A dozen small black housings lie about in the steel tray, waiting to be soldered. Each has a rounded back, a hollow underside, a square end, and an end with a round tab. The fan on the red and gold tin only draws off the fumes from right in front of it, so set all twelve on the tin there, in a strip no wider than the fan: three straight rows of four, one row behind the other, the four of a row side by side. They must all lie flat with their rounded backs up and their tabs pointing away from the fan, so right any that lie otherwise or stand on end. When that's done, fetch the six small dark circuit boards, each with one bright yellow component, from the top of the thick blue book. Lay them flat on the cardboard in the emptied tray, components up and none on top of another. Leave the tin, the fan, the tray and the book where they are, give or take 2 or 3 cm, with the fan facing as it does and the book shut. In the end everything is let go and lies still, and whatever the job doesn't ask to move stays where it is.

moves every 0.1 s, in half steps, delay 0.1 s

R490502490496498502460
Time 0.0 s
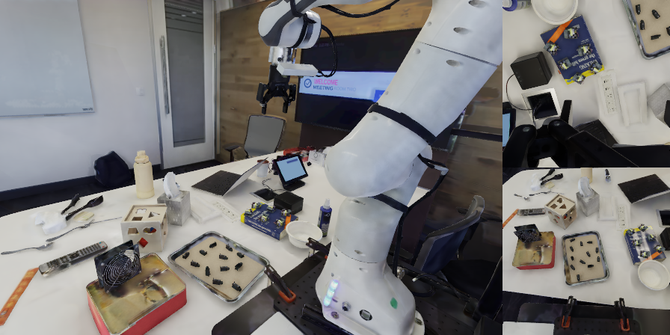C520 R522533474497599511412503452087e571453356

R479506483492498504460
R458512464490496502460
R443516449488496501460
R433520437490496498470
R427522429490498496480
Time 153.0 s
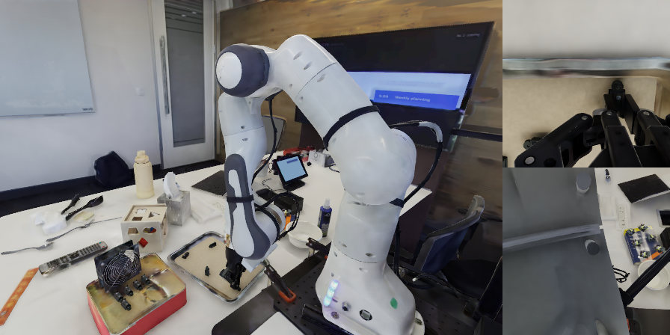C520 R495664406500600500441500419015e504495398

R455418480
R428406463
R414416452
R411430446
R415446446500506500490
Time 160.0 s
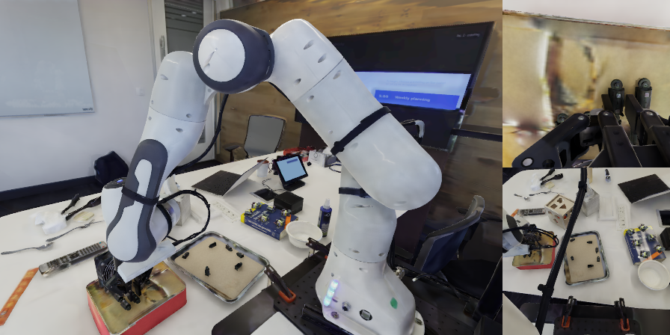C520 R426651379500600499440500420019e493493368

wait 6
R500490500
R500478500
R502456502500494500500
R506438504500490500500
R521444513500474498500
R537456524500460496500
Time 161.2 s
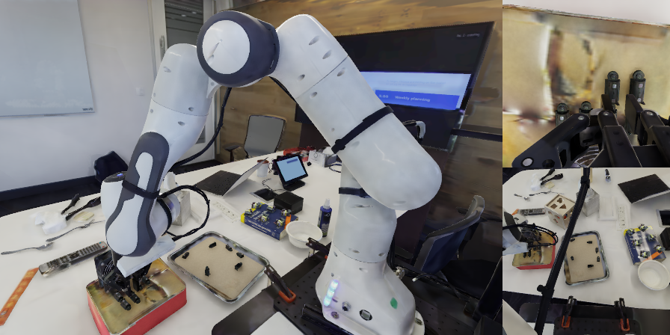C520 R425645379498600500444499417019e495490369

R552472536500448496510
R560486541500444496510
R562492543500442498507
R558494543498442498500
R554496541498442500500
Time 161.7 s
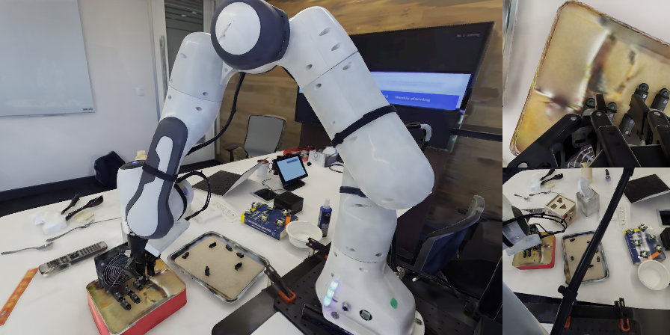C520 R435642388501600500474500403030e500484375

R552496542498442502500
R550496542500440502500
R552498542500440502500
R550498540500440502500
R550500540498442502500
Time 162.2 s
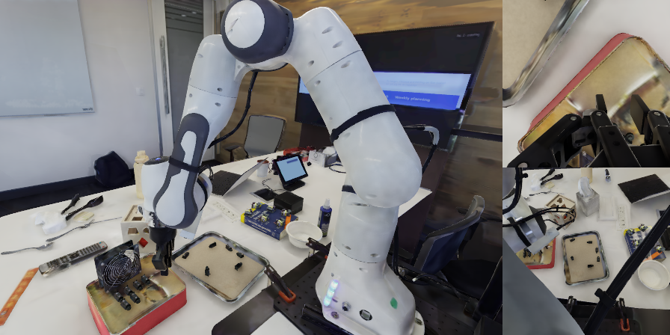C520 R446642397502600500510500401030e506482384

R548500542498442502500
R548500544498442504500
R546502544500442504500
R546502544500440504500
R546502542500440502500
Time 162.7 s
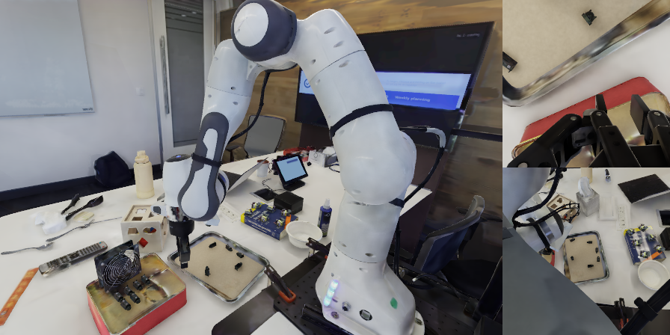C520 R456643406502600500545499411030e511481393

R544502540498440502500
R542504542498442502500
R542504544498442504500
R542506544500442504500
R542508544500442504500
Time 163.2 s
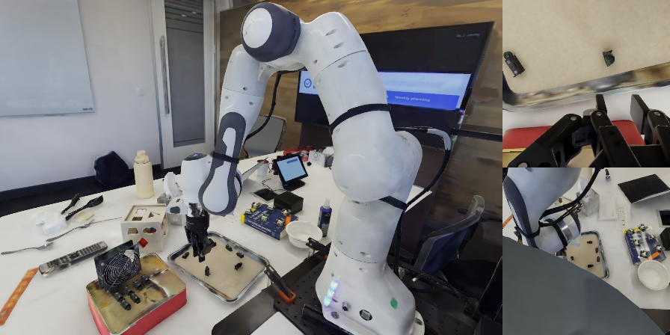C520 R467644415502600500574498433030e517481401

R542510542498442504500
R540512544498442504500
R540516544498442504500
R540518544498442504500
R538522542498442504500
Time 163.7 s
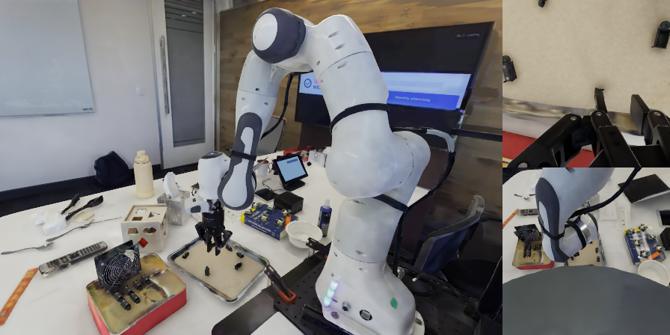C520 R477645424502600501593498464030e524481407

R536526542498440504500
R534528542498440504500
R534532544496442504500
R532534547498442504500
R528538549498442504500
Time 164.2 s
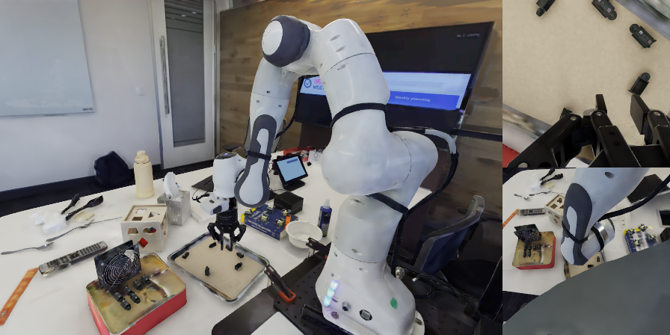C520 R488647432503600501600497500030e531483413

R524540549498442506500
R520542547498444504500
R510536536498458504500
R504536532498460504500
R499534528498460504500
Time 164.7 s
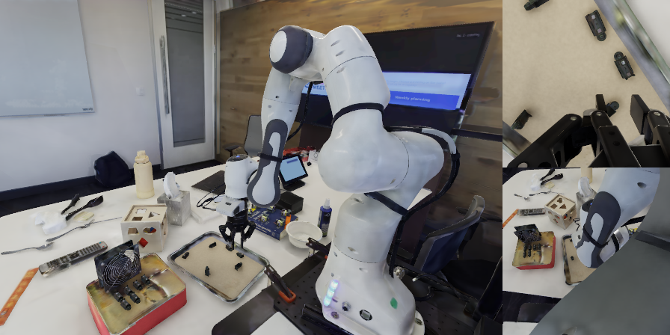C520 R496651438502600500595498530030e536486419

R497532526500462504500
R497532524500464504500
R495532522500464504500
R495532522498464504500
R495530520498472504500
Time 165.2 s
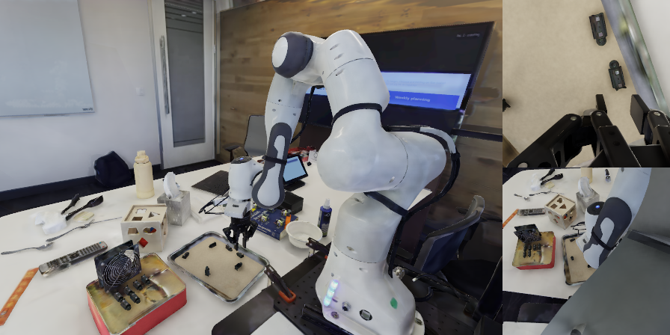C520 R498654441502600501586498551030e539488422

R495532520498466504500
R495532518500460504500
R491530514500464502500
R487526513500476502500
R486522511500486502500
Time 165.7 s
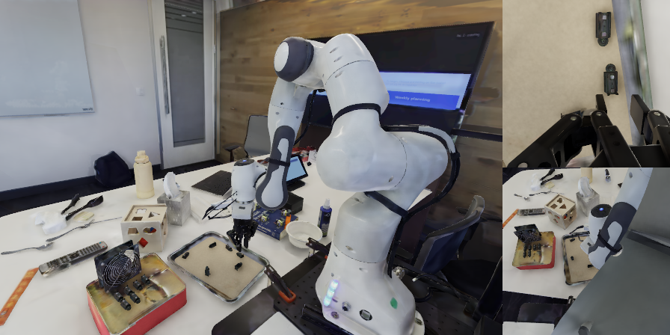C520 R500656442501600501574499567030e540491424

R486520511500492502500
R486518509
R488516509
R492514504
R496508502
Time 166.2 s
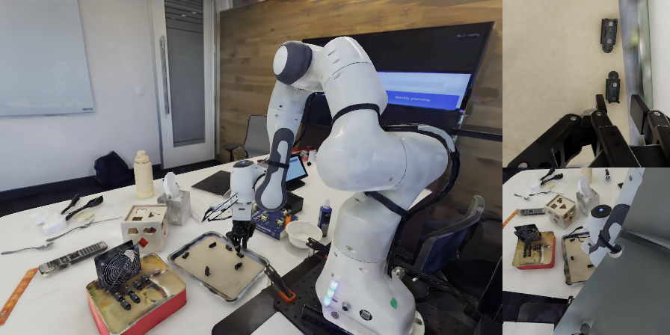C520 R498658443500600501572499570030e540493425

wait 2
R502496500
R502496500
R502496500
R502496500
R502496500
R502496500
R502496500
R502496500
R502496500
R502496500
R502496500
R502496498
R502496498
R502498498
R502498496
R502498496
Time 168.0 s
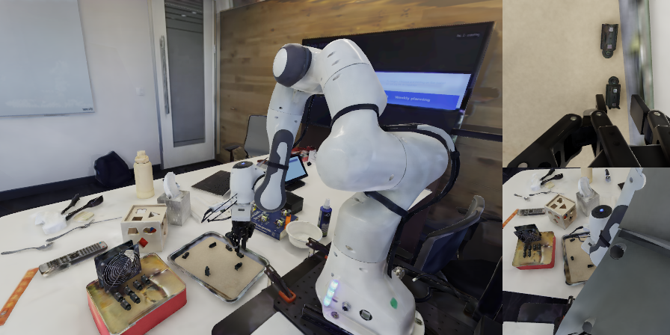C520 R498658444500600501572499570030e540494426

R502498496
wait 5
R498512502
R496520504500498500500
R496522504
R496528504
R494534506
R494534506
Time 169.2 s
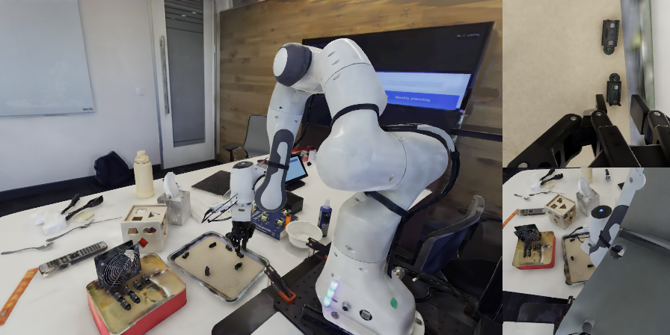C520 R498659443501600500572499570030e540494426

R494534510
R494534510
R494534510
R494532508
R494532508
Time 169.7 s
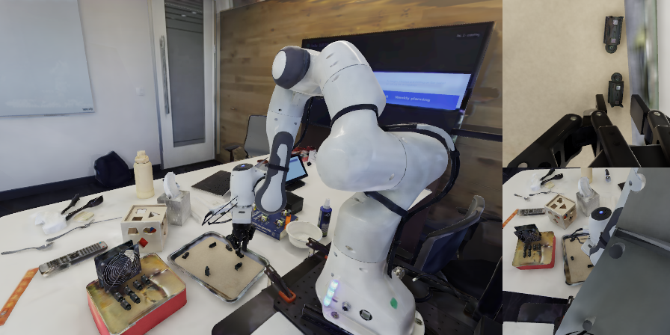C520 R499661443501600500571499571030e539495426

R492530506
R492528508
R492526508
R490524508
R490524508
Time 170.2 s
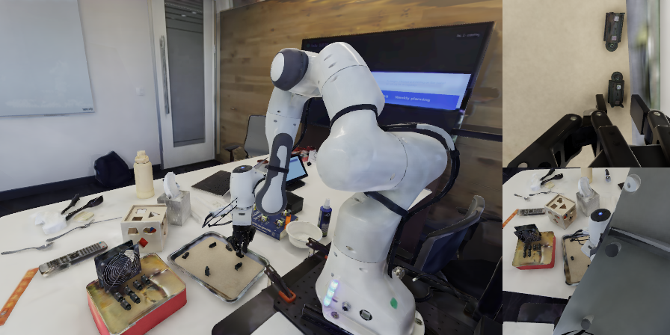C520 R499662442502600500570499571030e538497427

R488522509
R488522509
R490520506
R492516504
R496510502
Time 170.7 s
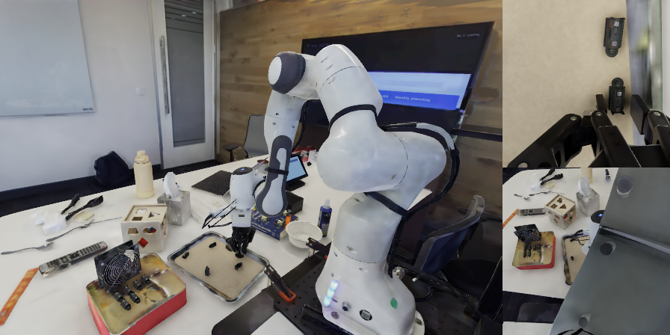C520 R498664443501600501571499570030e537498427

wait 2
R502494502
R502494500
R502494500
R502494500
R502494500
R502494500
R502494500
R502494500
R502496500
R502496498
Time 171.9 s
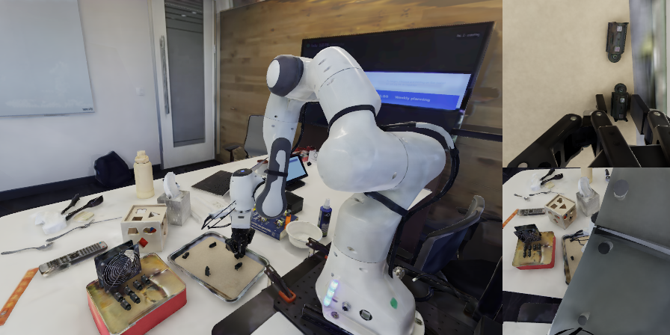C520 R497665444500600501571499570030e536500428

R504498498
R504498496
R504498496
R504498496
R504498496
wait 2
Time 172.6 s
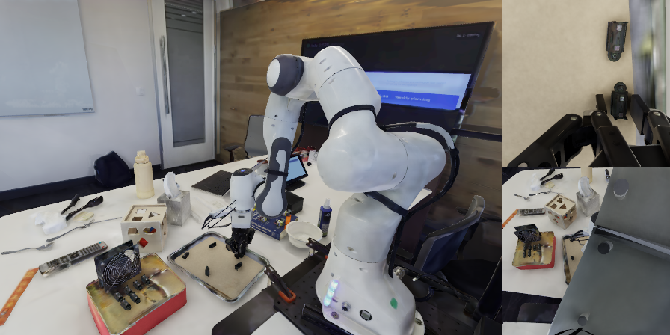C520 R498665443500600501571499570030e536499427

hold
hold
hold
R500502500500498500470
R500502500500498500470
R500502500500498500473
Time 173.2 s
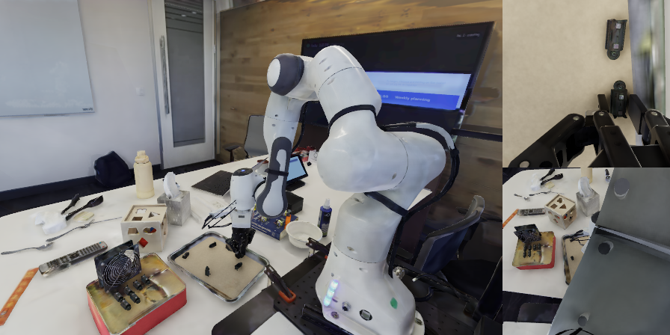C520 R498665443500600501571499570016e537499427

R500502500500498500484
R500502500500498500485
R500502500500498500485
R500502502500500500485
hold
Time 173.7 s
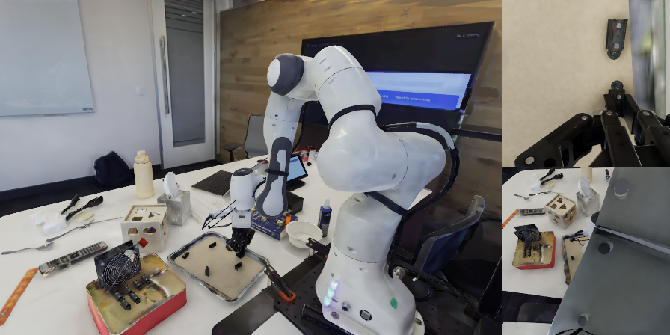C520 R498665443500600501571499571014e537498427

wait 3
R500490502
R498480500
R496466498500514500490
R492452492498530500490
R494458490498576500490
R495468488498614500490
R497480488498640498490
